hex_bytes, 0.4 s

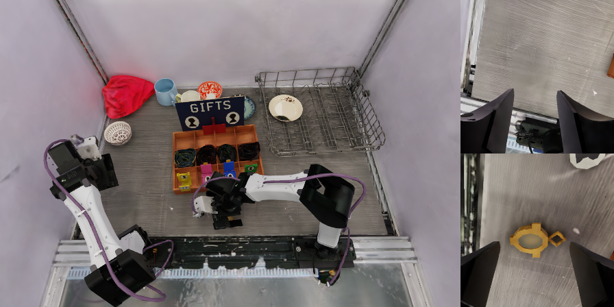R -30 947 290, -37 92 -11, -26 0 96, 82. L -413 783 348, -17 82 55, 96 1 28, 48. Camera 978, -2 87 50, 100 2 0

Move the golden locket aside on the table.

7D38058717FC8077FF0A78008008008008008006E8
